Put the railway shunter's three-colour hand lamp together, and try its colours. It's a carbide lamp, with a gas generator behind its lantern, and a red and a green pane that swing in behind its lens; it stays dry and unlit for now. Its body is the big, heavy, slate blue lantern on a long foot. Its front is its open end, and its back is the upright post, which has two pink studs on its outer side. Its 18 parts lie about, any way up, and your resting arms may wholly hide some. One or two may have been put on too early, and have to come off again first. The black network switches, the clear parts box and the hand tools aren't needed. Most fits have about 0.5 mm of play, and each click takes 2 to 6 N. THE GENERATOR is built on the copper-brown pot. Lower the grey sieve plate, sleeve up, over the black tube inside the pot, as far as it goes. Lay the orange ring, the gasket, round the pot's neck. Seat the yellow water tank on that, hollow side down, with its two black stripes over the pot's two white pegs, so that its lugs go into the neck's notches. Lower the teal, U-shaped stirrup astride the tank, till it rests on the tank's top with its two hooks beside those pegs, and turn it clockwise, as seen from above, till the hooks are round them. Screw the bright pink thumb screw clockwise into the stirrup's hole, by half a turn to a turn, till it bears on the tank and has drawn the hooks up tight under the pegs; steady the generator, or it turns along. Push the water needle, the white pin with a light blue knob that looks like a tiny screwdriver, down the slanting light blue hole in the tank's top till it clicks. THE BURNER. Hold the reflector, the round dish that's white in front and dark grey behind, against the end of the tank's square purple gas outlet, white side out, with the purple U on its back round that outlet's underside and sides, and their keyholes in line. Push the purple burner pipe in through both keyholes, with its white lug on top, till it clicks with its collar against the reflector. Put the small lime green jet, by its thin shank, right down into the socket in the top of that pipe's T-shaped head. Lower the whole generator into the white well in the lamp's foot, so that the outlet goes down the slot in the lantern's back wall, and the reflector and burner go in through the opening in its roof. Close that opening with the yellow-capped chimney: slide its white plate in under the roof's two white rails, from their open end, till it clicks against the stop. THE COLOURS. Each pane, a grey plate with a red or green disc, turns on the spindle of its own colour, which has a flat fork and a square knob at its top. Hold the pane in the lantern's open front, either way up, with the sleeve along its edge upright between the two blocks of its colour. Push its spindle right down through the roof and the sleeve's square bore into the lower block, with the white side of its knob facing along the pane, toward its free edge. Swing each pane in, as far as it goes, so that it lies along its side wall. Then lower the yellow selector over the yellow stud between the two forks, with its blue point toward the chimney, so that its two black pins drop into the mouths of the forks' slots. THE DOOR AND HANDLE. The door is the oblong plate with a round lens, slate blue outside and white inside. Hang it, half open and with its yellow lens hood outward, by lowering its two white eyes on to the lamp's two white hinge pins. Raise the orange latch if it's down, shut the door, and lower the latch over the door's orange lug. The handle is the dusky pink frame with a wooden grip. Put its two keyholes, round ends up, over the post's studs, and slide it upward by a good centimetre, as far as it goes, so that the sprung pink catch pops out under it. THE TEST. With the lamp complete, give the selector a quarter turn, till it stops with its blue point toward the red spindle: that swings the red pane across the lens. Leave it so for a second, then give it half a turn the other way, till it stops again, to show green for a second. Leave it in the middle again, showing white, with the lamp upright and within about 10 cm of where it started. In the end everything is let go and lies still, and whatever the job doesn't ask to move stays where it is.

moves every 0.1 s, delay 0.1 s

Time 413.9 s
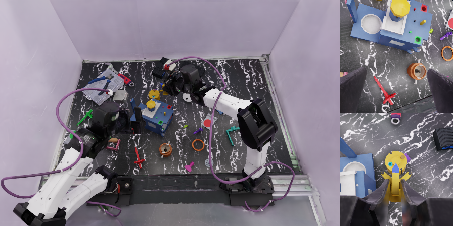C560 R487706401429540558563498578015 L462685350535556575593474476087

R510509534501509503490
R511514540501510503490
R510512533500509503490
R512515531500509502490
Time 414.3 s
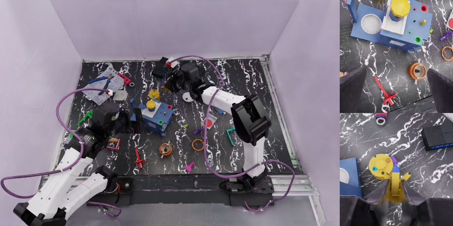C560 R488710408432539562567498575015 L462685350535556575593474476087

R513515530500509503490
R513517535501510503490
R512513530501509503490
R514519527500509502490
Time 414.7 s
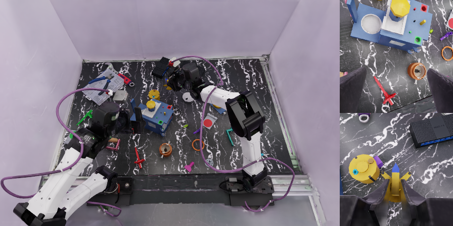C560 R491718417436539566571498571015 L462685350535556575593474476087

R512519524501508503490
R511519525501508503490
R511518524501507503490
R510516518500506502490
